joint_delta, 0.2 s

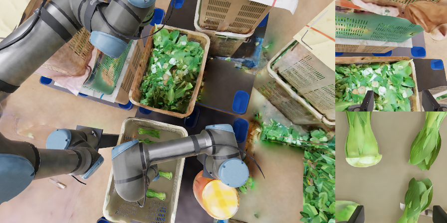R joints 20 -170 -103 6 110 183, -139 100 263, -34 -11 -93, -89 -29 36, 87. L joints -120 -98 -85 -71 117 -109, 522 71 1025, 45 29 -84, 89 -19 41, 65. Camera 99 -133 1533, 17 8 -98, 16 -99 -6

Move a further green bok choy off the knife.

R521506506486471541501 L500500500500500500501
